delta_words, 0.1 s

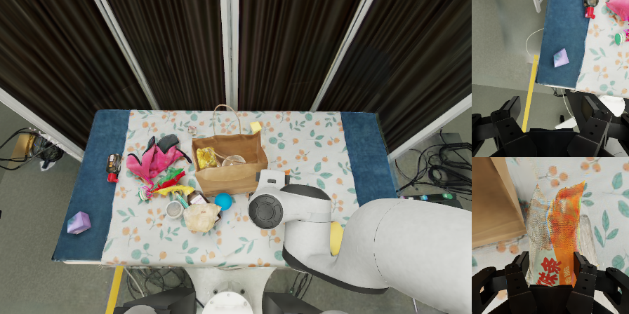R 105 809 208, 17 93 32, 98 -12 -16, 54. L -585 556 103, 1 100 0, 99 -1 14, 75. Camera 900, -2 92 40, 100 2 0

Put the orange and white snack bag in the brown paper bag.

R left 3 up 24 near 13 tipnear 3 cw 4 tipleft 1 open 1 L right 27 down 6 away 2 cw 1 tipleft 1 open 10
